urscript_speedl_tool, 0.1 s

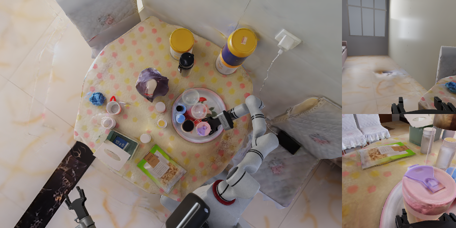R 175 1491 47, -68 64 -35, -45 0 89, 62. L -491 1321 -276, -54 28 79, 82 -5 58, 63. Camera 1534, -1 100 8, 100 1 0

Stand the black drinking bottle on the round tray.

speedl(in_tool([-0.022, -0.002, -0.015, 0.00, 0.00, 0.00]), a=5) # right
rq_move(0) # right
speedl(in_tool([0.000, 0.000, 0.000, 0.00, 0.00, 0.00]), a=5) # left
rq_move(0) # left
